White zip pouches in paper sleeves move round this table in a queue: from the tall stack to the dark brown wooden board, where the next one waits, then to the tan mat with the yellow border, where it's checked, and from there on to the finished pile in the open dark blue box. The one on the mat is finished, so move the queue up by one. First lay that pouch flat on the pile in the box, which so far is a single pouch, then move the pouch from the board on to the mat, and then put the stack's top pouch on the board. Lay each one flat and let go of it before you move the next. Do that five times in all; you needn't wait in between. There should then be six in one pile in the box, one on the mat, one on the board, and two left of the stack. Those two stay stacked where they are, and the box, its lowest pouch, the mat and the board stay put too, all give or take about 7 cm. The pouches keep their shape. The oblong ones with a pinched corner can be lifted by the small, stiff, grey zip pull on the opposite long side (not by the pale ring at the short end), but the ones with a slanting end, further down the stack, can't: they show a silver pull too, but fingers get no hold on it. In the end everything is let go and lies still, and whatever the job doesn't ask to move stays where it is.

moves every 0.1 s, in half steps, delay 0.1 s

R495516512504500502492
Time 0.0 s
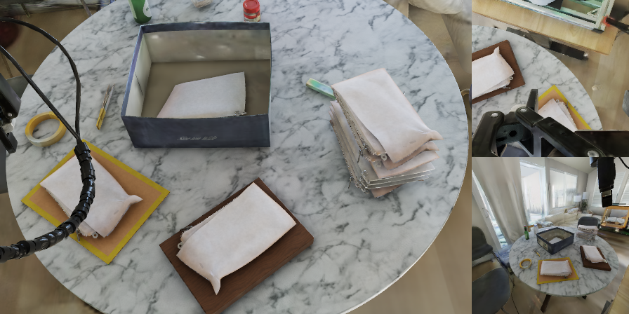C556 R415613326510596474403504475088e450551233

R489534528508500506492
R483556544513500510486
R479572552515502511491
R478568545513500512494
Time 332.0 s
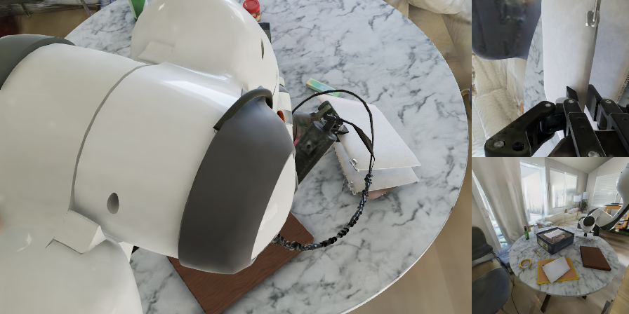C556 R535690387576556532448583478017e477562294

hold
R501498504
R503498503
R498484501500502500490
R494470500500504500490
R475452487502514499490
R458436473500522497490
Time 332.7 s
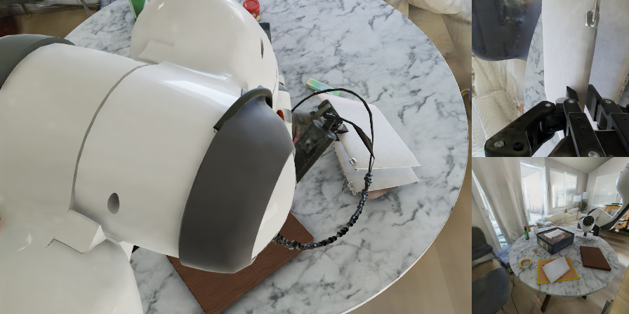C556 R535689388576557531447582479017e476562294

R438432458499530493490
R424438442499534490490
R428450438498532489490
R427460431498534489490
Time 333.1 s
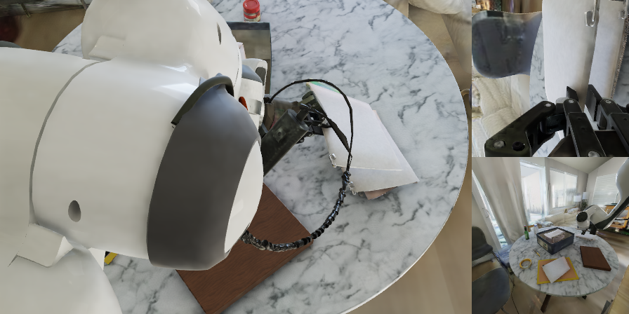C556 R526683386579557520444582488017e471559292

R430466428497538490490
R441472435498534491490
R437476436499536490490
R434476435501538489490
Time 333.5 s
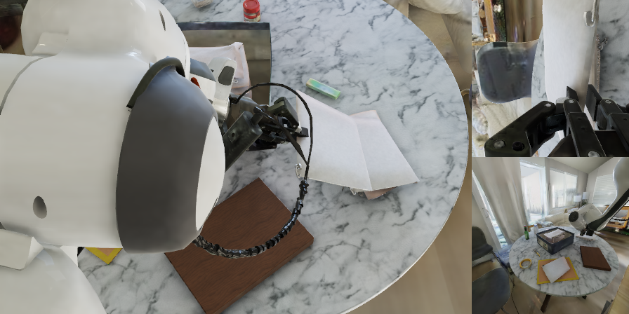C556 R515680379583556505444583496017e465558292

R443478443501534489490
R436480447501536489490
R434482448499540490490
R441486456501536492490
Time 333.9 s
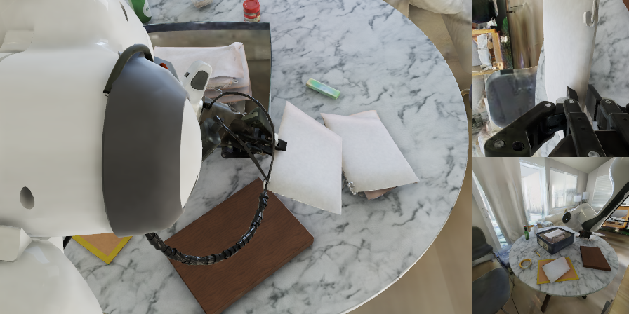C556 R505678370584554490446584505017e462558293

R437490457501538492490
R431494454499540490490
R441496459498536491490
R435504458498538491490
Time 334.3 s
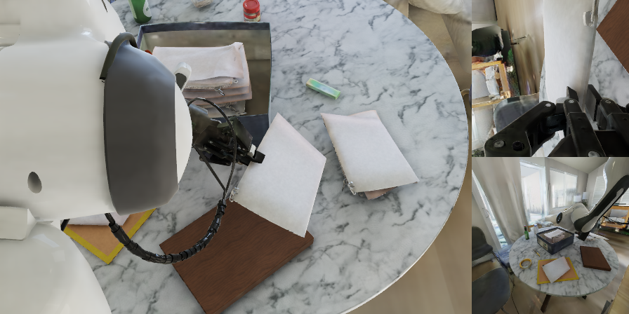C556 R494678364581553475450585515017e460559296

R430510455498540491490
R438510458498538491490
R438526461497536490490
R442540463497534490490e490544562
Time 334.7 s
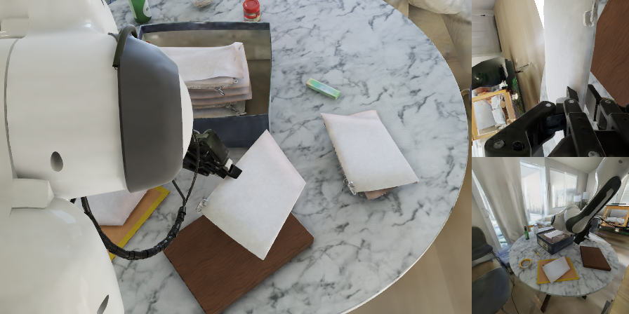C556 R484680358576552461454586522017e459563302

R443552462497534490490e490550564
R460566471497526490490
R475570480497520490490
R491562487497514490490
